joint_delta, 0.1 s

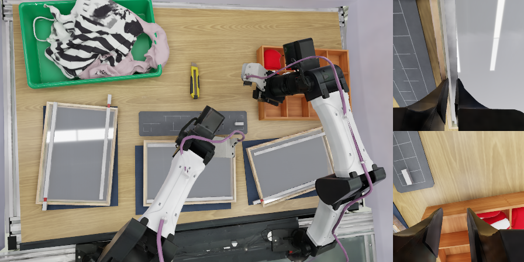R joints 15 137 134 -75 -21 -64, 471 -143 90, 7 40 -92, 99 -16 0, 33. L joints -35 114 82 -49 12 55, 315 77 27, 0 -25 -97, -100 1 0, 9. Camera 304 199 864, 7 -18 -98, -2 -98 18

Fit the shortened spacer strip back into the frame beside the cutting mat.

R500500500500500500499 L499499498499501499515
